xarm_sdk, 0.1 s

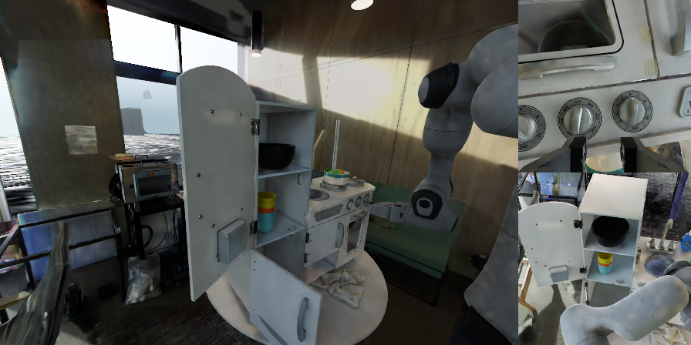R 427 -441 414, 100 3 -7, -2 99 14, 28. Camera 63 485 755, 77 -59 -23, -60 -80 2
arm.set_servo_cartesian([427.4, -441.3, 414.3, 116.3, 80.9, 117.5])
arm.set_gripper_position(301)

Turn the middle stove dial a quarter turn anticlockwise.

arm.set_servo_cartesian([435.0, -469.0, 398.2, 91.7, 82.0, 88.6])
arm.set_gripper_position(308)
